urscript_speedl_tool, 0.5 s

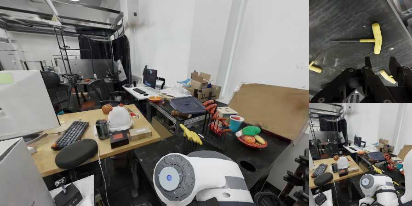R 92 485 293, 17 87 46, -98 9 20, 35. Camera 569, 0 36 93, 100 -1 0

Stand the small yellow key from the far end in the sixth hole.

speedl(in_tool([0.004, -0.005, 0.027, -0.05, -0.12, 0.04]), a=5)
rq_move(153)
